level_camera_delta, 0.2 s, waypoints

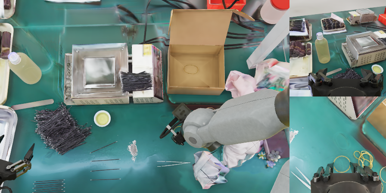R 118 1192 172, -10 99 10, 69 0 72, 43. L -350 997 119, 22 57 79, 96 1 -27, 89. Camera 1212, 0 97 24, 100 0 0

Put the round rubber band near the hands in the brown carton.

R512469526503500500490
